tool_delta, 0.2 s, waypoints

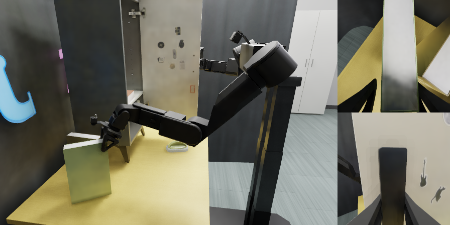R 156 174 1377, -56 -16 -81, -82 0 57, 29. L -281 451 821, -53 83 -19, -39 -4 92, 53. Camera 698, 0 34 94, 100 0 0

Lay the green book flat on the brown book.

R499493501503500500494 L507492504502502501501
